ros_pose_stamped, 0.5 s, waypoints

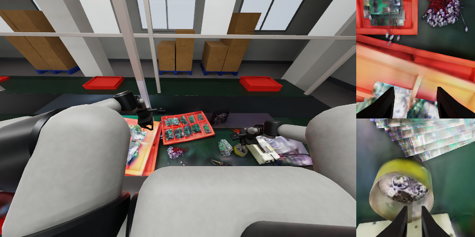R 401 -370 83, 1 -2 -100, 100 2 1, 13. L 428 209 231, 3 -20 -98, -98 -21 2, 42. Base. Camera 63 61 669, 70 -1 -72, 0 -100 1
right_pose: {position: {x: 0.4009, y: -0.3701, z: 0.0830}, orientation: {x: 0.699, y: 0.715, z: -0.004, w: 0.010}}
right_gripper: {position: 0.0134}
left_pose: {position: {x: 0.4285, y: 0.2089, z: 0.2306}, orientation: {x: 0.776, y: -0.623, z: 0.074, w: 0.071}}
left_gripper: {position: 0.0423}
base: {forward: 0.0000, left: 0.0000, turn_left: 0.000}

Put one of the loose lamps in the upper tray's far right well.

right_pose: {position: {x: 0.3849, y: -0.3680, z: 0.1590}, orientation: {x: 0.699, y: 0.714, z: 0.032, w: -0.039}}
right_gripper: {position: 0.0144}
left_pose: {position: {x: 0.3781, y: 0.1091, z: 0.1906}, orientation: {x: 0.741, y: -0.662, z: 0.073, w: 0.080}}
left_gripper: {position: 0.0696}
base: {forward: 0.0000, left: -0.0001, turn_left: 0.001}
